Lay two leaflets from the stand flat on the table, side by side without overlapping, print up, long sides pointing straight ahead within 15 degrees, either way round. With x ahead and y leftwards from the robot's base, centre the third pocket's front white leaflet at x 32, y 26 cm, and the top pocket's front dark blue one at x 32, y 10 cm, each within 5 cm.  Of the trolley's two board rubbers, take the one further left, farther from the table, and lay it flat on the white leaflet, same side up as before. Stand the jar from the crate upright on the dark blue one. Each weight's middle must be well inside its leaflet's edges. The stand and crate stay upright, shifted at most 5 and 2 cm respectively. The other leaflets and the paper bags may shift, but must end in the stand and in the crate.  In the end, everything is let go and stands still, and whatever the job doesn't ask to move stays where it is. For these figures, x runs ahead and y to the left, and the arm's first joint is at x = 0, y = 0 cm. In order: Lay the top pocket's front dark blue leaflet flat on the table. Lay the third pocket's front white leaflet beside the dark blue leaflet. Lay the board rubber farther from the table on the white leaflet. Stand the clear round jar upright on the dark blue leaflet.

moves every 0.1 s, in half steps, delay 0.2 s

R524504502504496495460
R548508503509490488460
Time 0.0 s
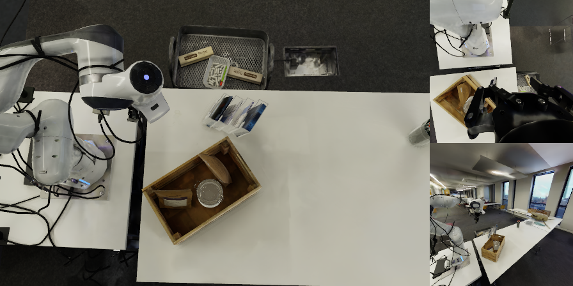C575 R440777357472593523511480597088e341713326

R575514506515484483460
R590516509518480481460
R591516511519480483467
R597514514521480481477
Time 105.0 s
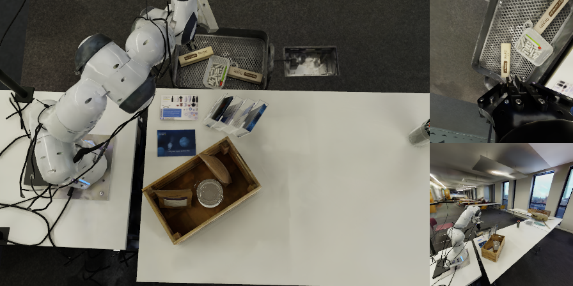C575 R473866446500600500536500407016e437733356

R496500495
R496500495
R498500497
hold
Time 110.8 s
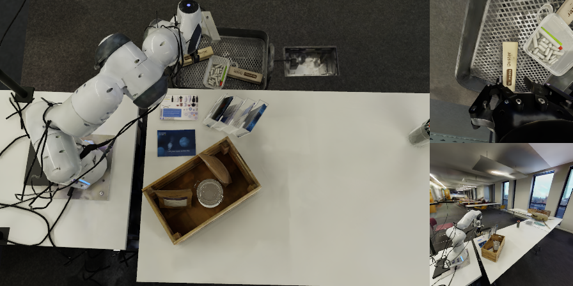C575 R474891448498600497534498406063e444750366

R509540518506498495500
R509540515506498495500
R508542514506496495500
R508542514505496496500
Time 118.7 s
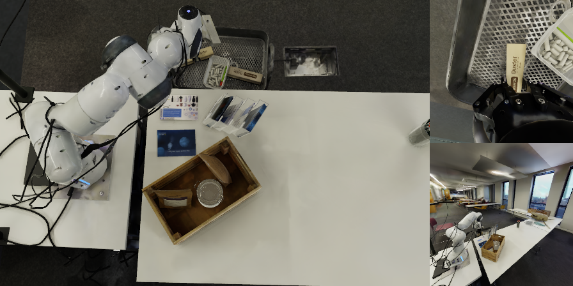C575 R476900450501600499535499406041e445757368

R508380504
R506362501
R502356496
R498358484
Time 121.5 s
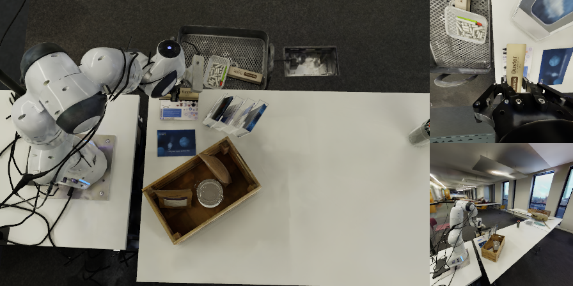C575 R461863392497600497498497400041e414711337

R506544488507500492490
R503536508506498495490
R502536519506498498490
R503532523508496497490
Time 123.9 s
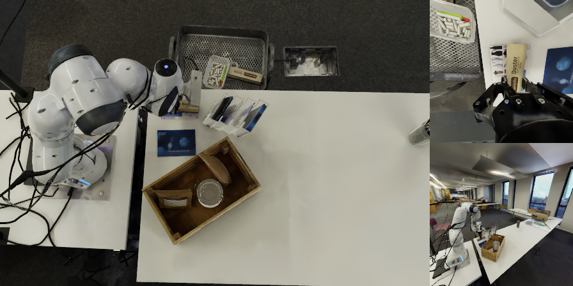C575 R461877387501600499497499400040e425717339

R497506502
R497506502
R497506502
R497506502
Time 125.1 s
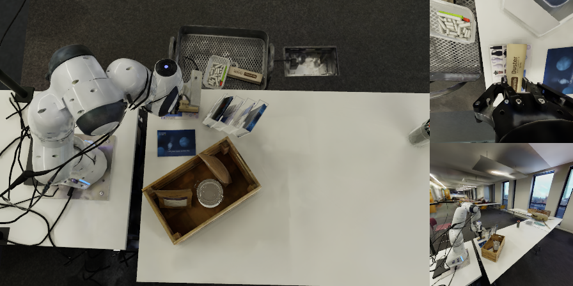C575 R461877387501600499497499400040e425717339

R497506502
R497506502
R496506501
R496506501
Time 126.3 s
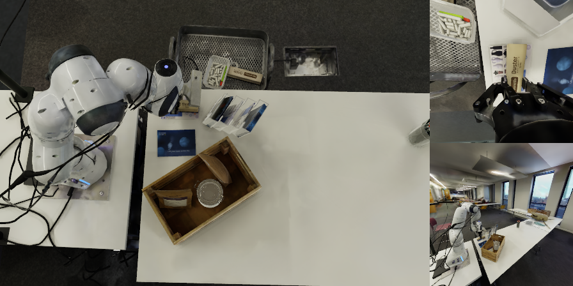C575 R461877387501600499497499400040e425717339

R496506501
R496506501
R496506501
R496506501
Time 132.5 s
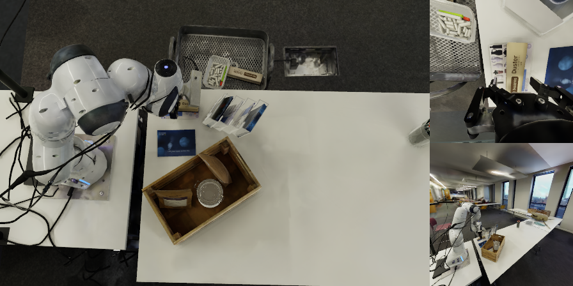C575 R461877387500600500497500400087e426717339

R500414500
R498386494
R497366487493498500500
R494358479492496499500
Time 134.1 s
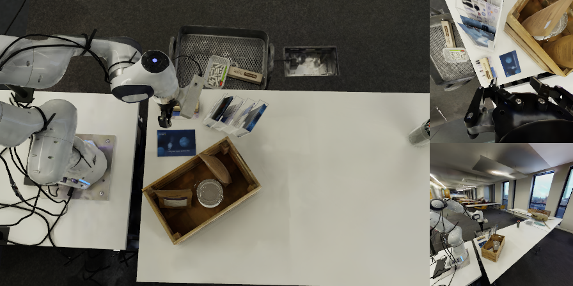C575 R464823358504600492472493404087e355708341

R501462429498524504500
R507464427498526504500
R511466423500526503500e509496495
R521470423501526504500e525488493
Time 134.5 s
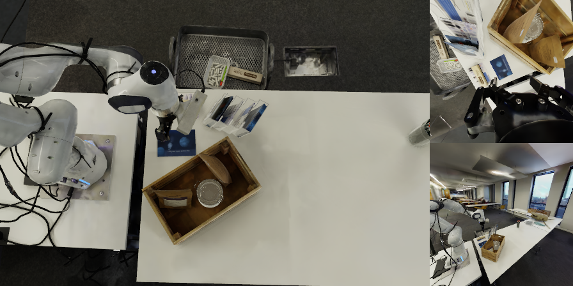C575 R465817345504599488460491409087e351710340

R528474425504528505500
R535478428505528506500
R546484432506528508500
R556492435509528508500
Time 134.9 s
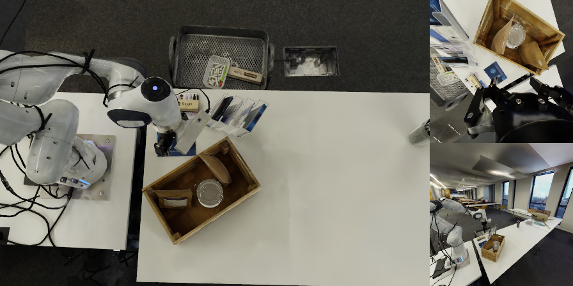C575 R468814331505599487448491415087e352709340

R564498436509530508500
R572506437512530509500
R581512438513528507500
R588516440513528507500
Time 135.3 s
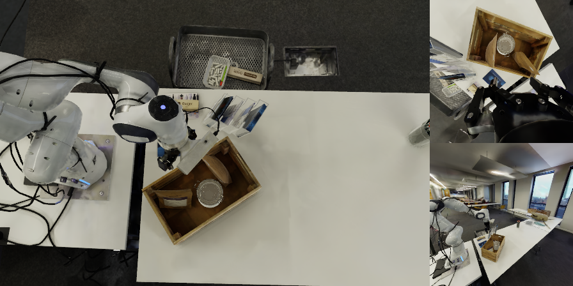C575 R473811318504599488435493424087e358707340

R590520441514528505500
R592522439514528505500
R594522438514528505500
R589528442514526505500
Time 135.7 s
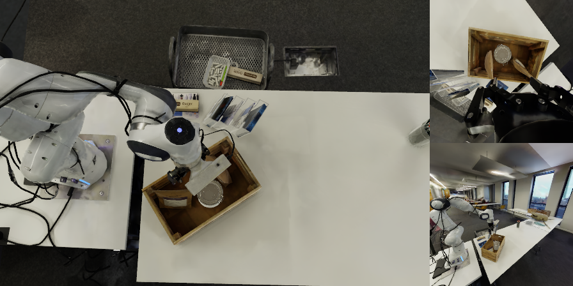C575 R482812308502600491424496435087e371704337

R584530448512524503500
R575532457511520504500
R566530467511516504500
R554526479508512504500
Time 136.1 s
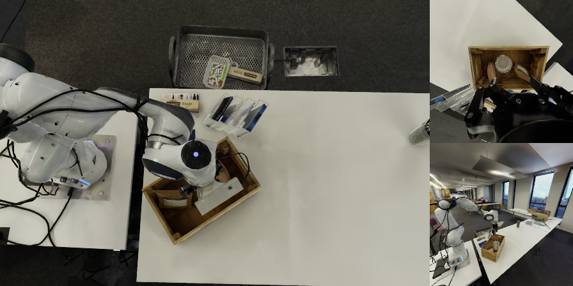C575 R492815297502600496415499447087e384703330

R543528490505506504500
R533532497505504504500
R527532502
R525532503
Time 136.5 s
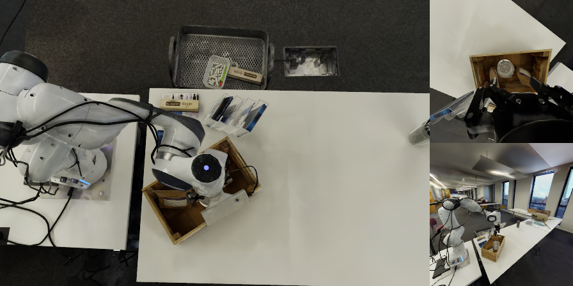C575 R495817294501600497413500451087e390703327

R522532503
R522532503
R522534503
R520528503
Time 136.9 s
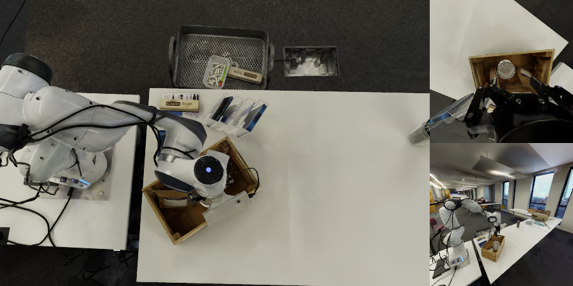C575 R496820293501600498413500451087e392703326

R518524504
R516518505
R516514505
R516514505
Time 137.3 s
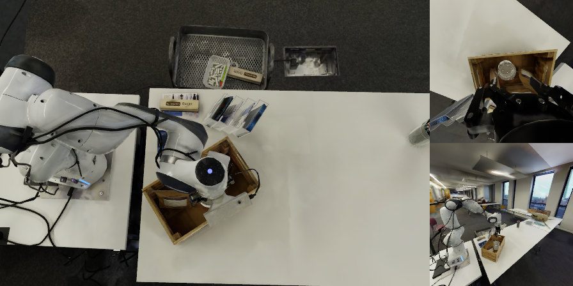C575 R497822293501600498413500451087e394704325

R516514505
R516512505
R514510505
R511506504
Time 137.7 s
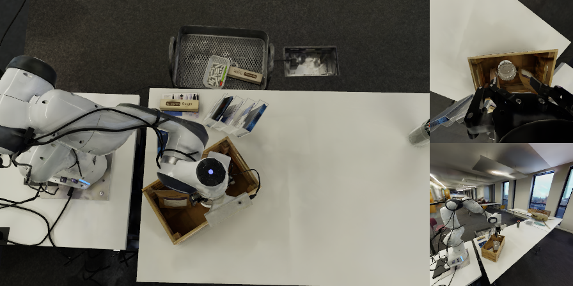C575 R497823293500600499413499451087e395704324

R505502504
R502498503
R497496502
R496496501
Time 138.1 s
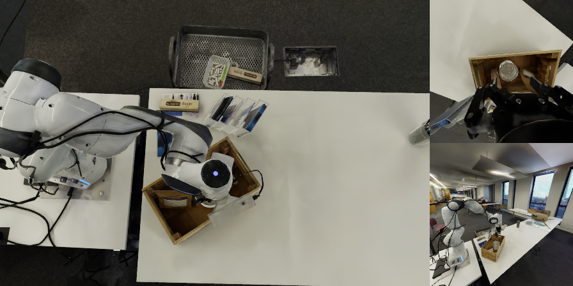C575 R499824293500600499413499451087e397704323

R494496502
R494496502
R493496500
R493496500
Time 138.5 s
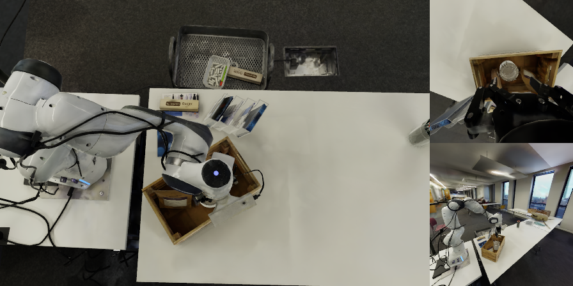C575 R500824294500600499413499451087e398704323

R493496500
R494496502
R494496502
R494498502
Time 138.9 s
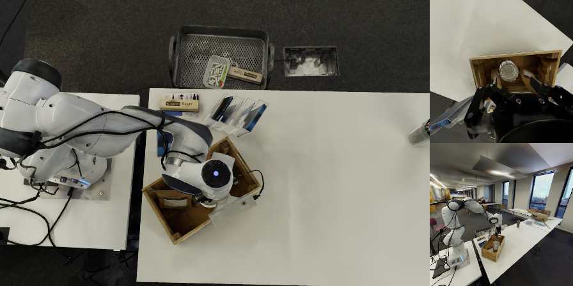C575 R500824293500600499413499451087e398704323

R494498502
R494500502
R494500502
R497502502
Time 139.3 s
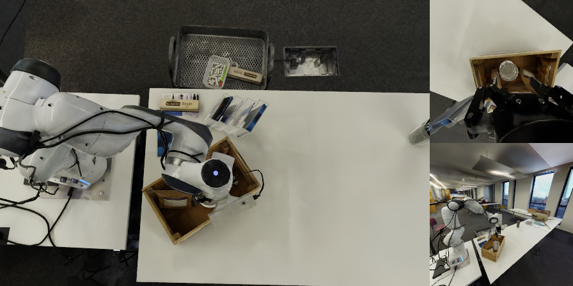C575 R499823293500600499413499451087e397704323

hold
hold
hold
hold
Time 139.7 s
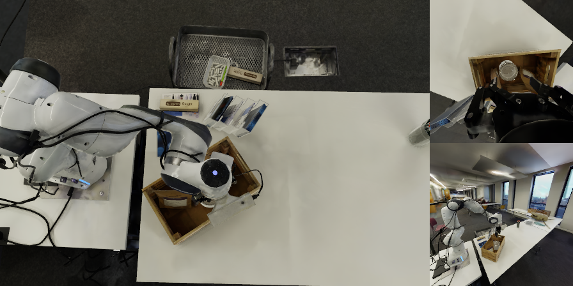C575 R499824294499600499413499451087e397704324

hold
hold
hold
hold
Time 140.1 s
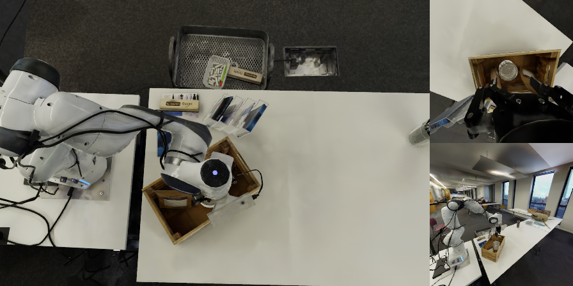C575 R499824294499600499413499451087e397704324

hold
hold
hold
hold
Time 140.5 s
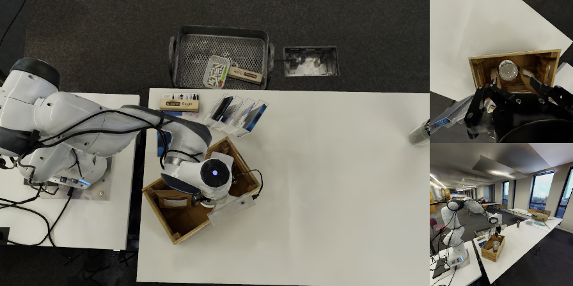C575 R499824294499600499413499451087e397704324

hold
hold
hold
hold
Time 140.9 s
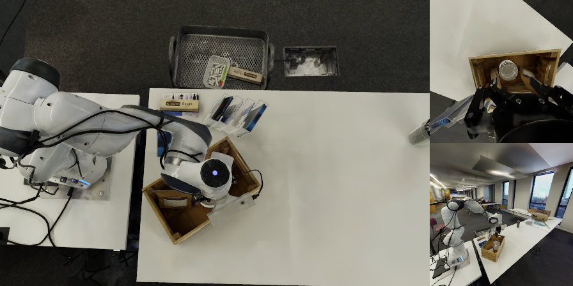C575 R499824294499600500413499451087e397704324

hold
hold
hold
hold
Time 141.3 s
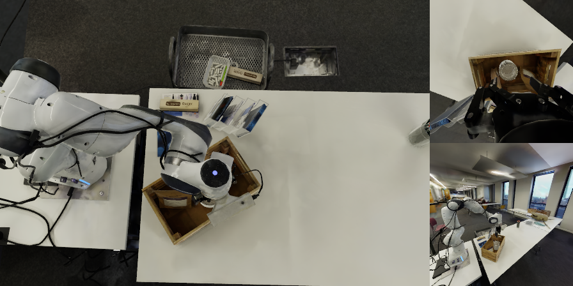C575 R499824294499600500413499451087e397704324

hold
hold
hold
hold
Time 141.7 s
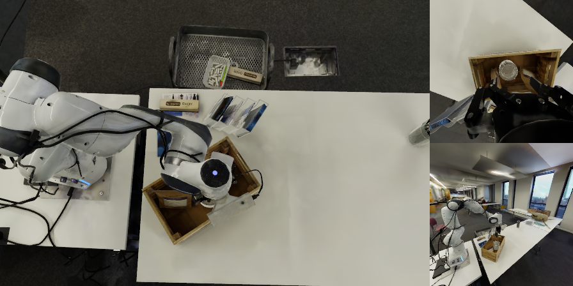C575 R499824294499600500413499451087e397704324

hold
hold
hold
hold
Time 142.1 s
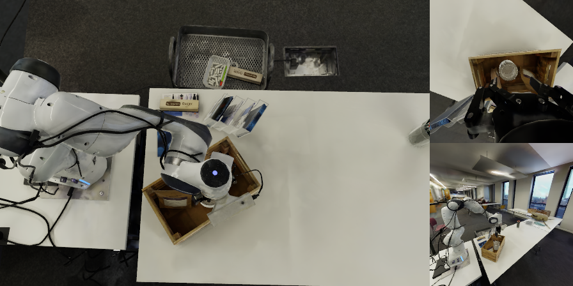C575 R499824294499600500413499451087e397704324

hold
hold
hold
hold
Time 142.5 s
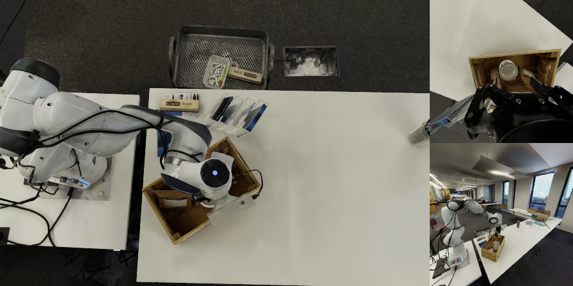C575 R499824294499600500413499451087e397704324

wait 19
R502524493
R504550489
R505578484
R503598480
R498580481
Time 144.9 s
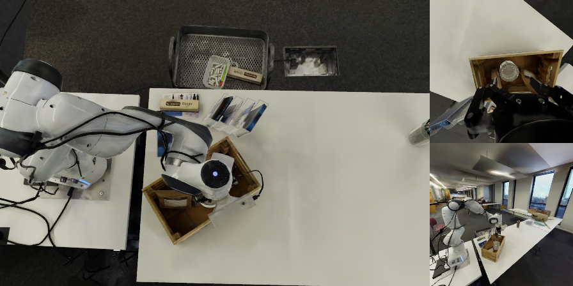C575 R500826293500600500413500451087e399705322

R495582484
R495584486
R493566488
R491574489494498502500
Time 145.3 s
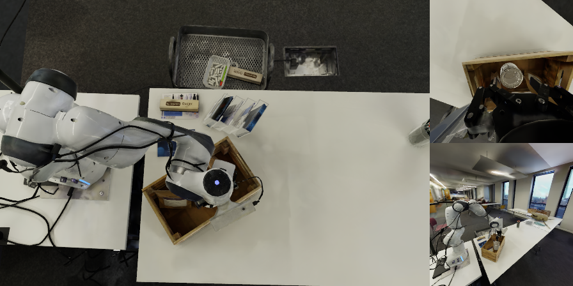C575 R501840292501600502412501452087e407707318

R491580489494498502500
R491562492494500502500
R490562493
R491560495494500502500
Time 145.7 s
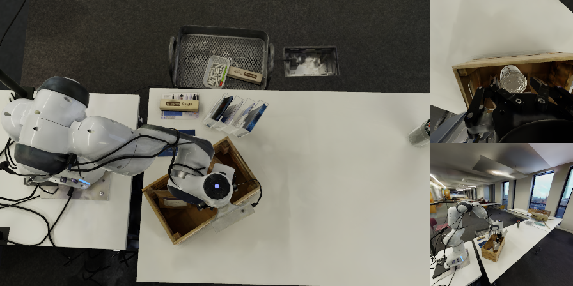C575 R501849292501600502413502451087e412710315

R492544493494500502500
R492544496494502502500
R492542499494502502500
R492540499494502502500
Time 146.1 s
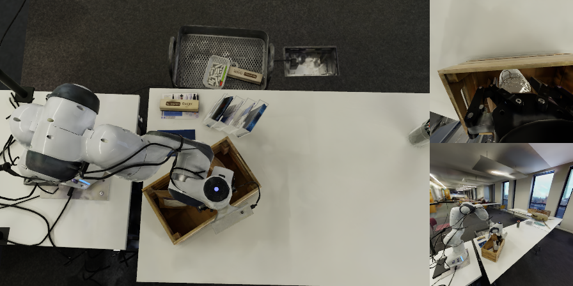C575 R501857291501600502413502451087e417712312

R492532499494502502500
R490526503494502502500
R488520507494502502500
R486518511494500502500
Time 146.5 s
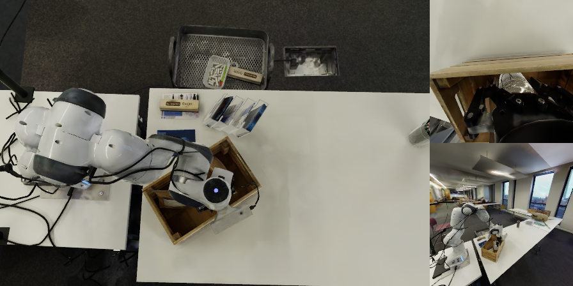C575 R500861291501600503413502451087e420714310

R486514511494500502500
R484510512494500502500
R483510513494502502500
R482508516494502502500
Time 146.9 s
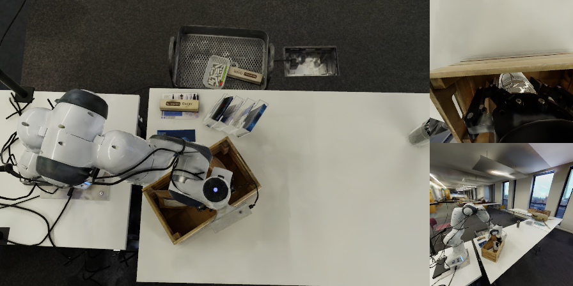C575 R500863292501600503413502451087e421715310

R482508516494502502500
R484506512494502502500
R486504511494500502500
R488502507494500502500
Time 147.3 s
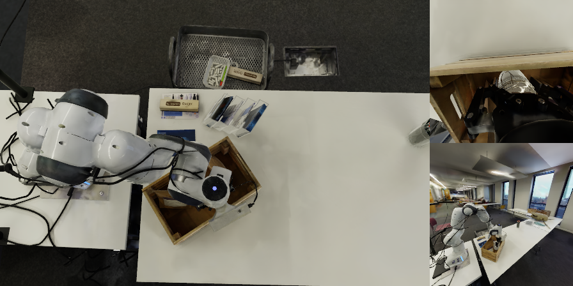C575 R499864293501600503413502451087e421715310

R488502507494500502500
R489502506494502502500
R492500503
R496496501
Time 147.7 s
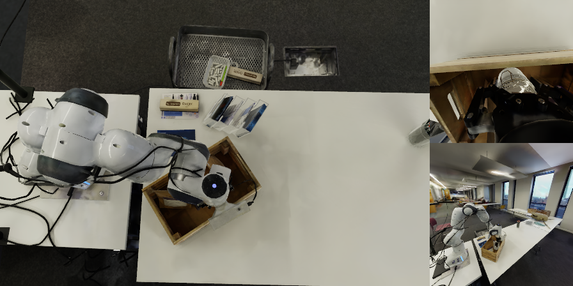C575 R498865294500600501413500451087e421715311

R496494498
R498494497
R498494497
R499494496
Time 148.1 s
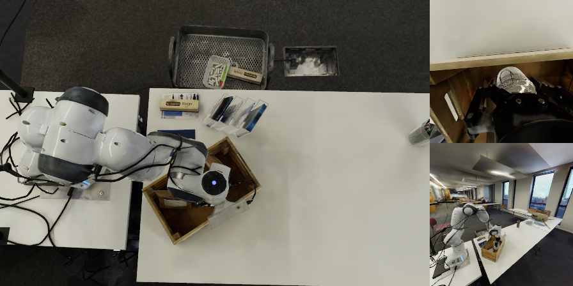C575 R498865295499600500413499452087e422715311

R500496497
hold
hold
hold
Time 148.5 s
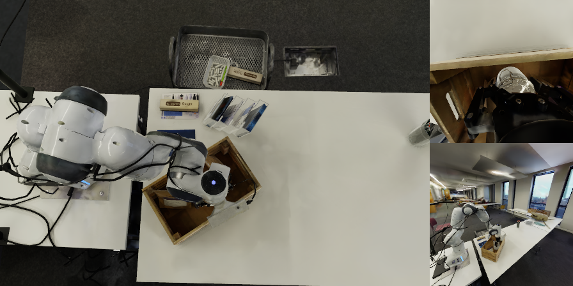C575 R498864295500600500412500452087e421715312

hold
hold
hold
hold
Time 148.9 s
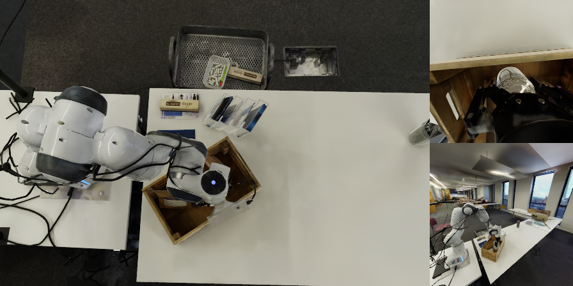C575 R498864295500600499412500452088e421715312

hold
hold
hold
hold
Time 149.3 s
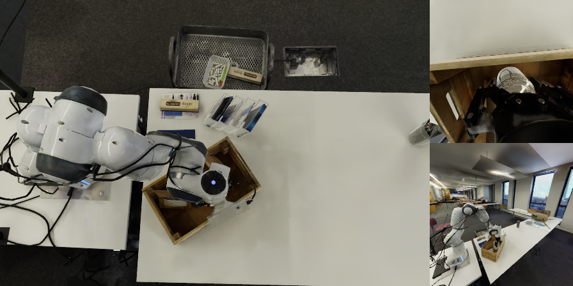C575 R498864295500600499412500452087e421715312

hold
hold
hold
hold
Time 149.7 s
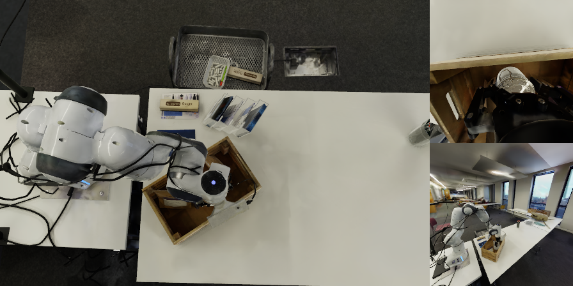C575 R498864295500600499412500452088e421715312

hold
hold
hold
hold
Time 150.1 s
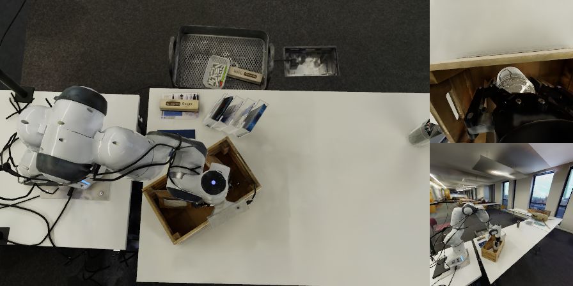C575 R498864295500600499412500452087e421715312

hold
hold
hold
hold
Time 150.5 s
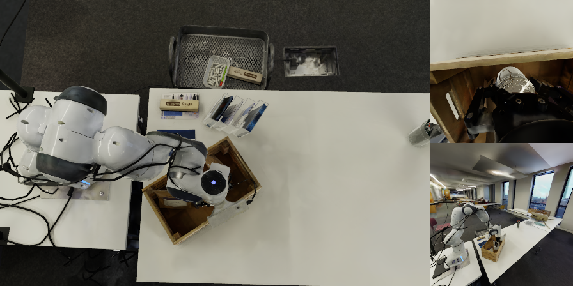C575 R498864295500600499412499452087e421715312

hold
hold
hold
hold
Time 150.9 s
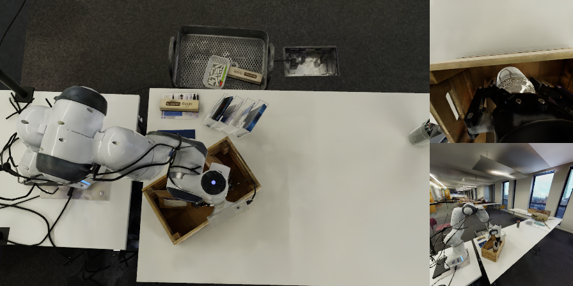C575 R498864295500600499412499452087e421715312

hold
hold
hold
hold
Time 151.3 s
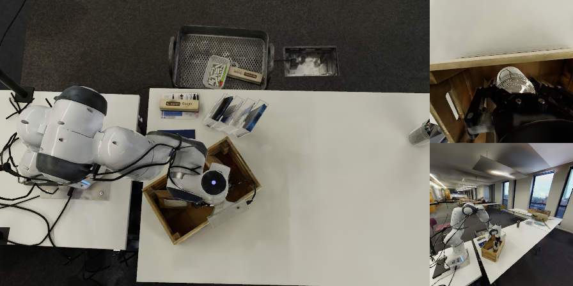C575 R498864295499600500412499452087e421715312

hold
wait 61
R500500500500500500460
R500500500500500500460
R498500501500500500460
